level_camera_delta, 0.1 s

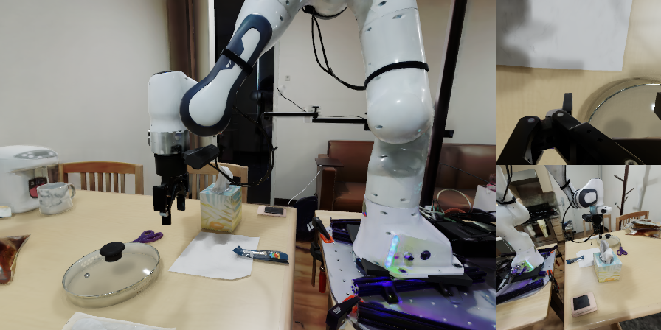R -186 274 593, -2 100 2, -16 1 -99, 80. Camera 408, 0 23 97, 100 -1 0

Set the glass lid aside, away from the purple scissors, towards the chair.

R454499477498500498499
